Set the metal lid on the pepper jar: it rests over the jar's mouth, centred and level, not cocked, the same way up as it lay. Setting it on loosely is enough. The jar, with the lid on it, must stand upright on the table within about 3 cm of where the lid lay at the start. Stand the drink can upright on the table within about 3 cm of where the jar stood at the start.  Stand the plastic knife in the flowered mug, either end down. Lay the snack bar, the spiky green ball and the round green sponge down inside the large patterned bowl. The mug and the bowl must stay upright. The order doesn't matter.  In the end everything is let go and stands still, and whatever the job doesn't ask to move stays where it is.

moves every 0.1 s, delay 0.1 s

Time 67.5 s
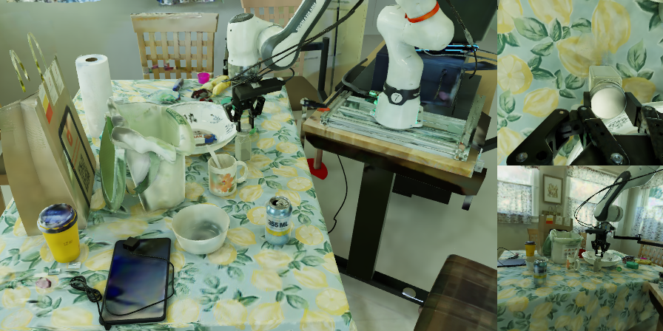C534 R499681573504600500411503455042e591547594

R496513500
R497514500
R497512500
R496509500
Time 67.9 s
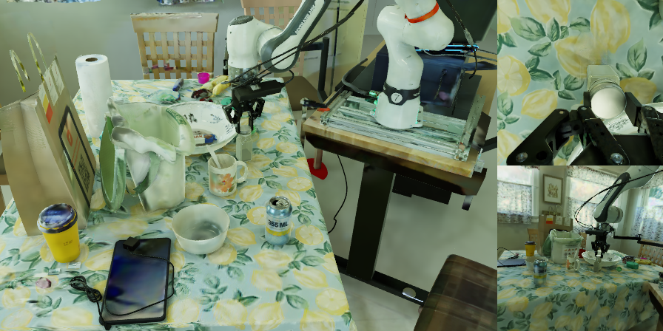C534 R499683573504600500410503456042e591548593

R495506500500500503490
R495504500500500503490
R495503500500500503490
R497503501
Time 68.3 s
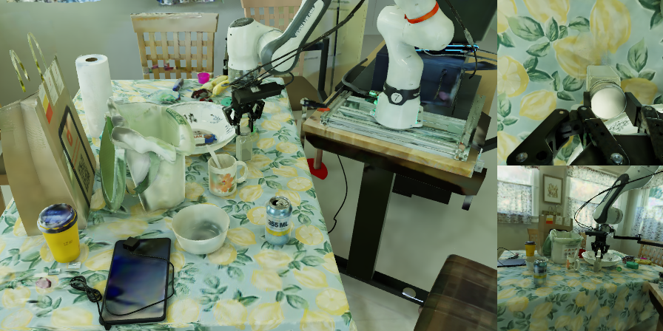C534 R498684573503600500410502456042e590548593

R499503501500500502526
R500502500500500501526
R500501500500500500526
R500500500500499500519
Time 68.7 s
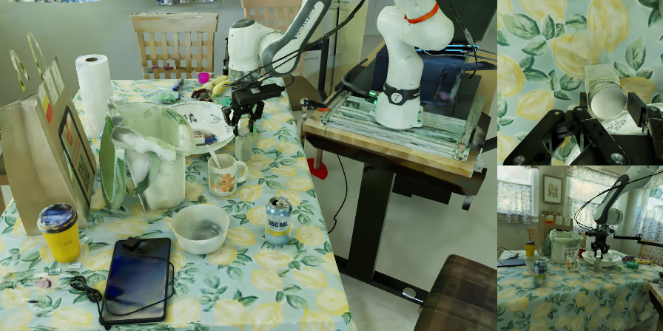C534 R498685573501600500410501456054e590548592

R499499500500500500509
hold
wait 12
R501506501500498500500
R501511500500497500500
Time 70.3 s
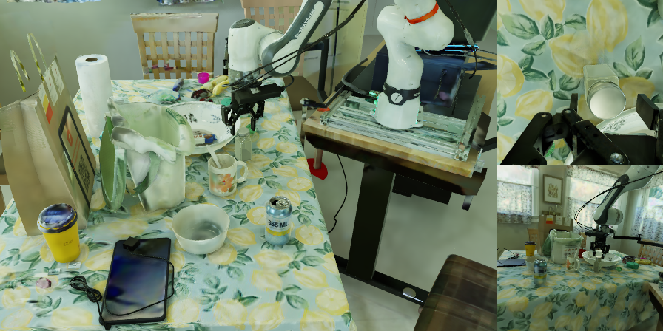C534 R497684573501600500410501456068e590549592

R501514500500496500500
R501516500500497500500
R500517499500497500500
R500516499500497500500
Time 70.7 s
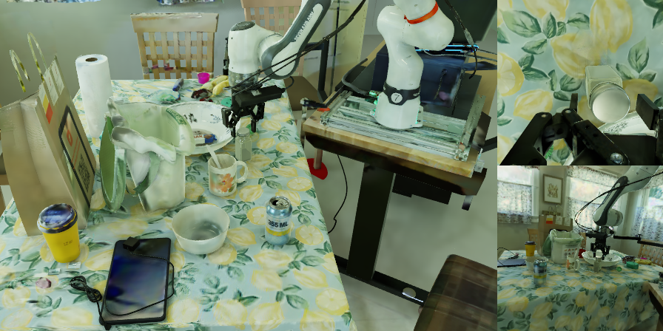C534 R498687573501600500411501454068e589549592

R499513498
R499512498500497501500
R498512498500497501500
R498510498
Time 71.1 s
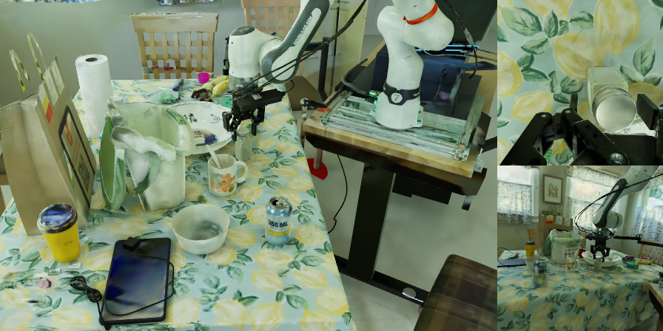C534 R498690574502600500413502451068e587551591

R498508498
R498506498
R498504498
R498503498
